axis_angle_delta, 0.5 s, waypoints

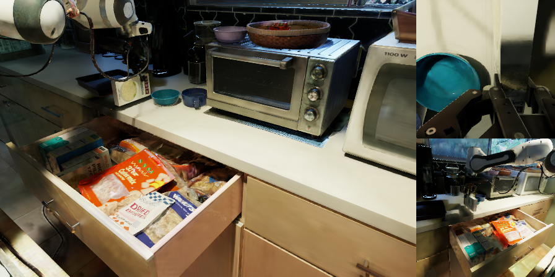R 736 289 354, 15 3 -99, 5 100 4, 28. Camera 31 -589 673, 69 53 -49, 60 -80 -3

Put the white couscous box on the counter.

position: 0.7 0.0 -1.8; rotation: -0.91 -0.42 -0.04 3.1; gripper: 0.0
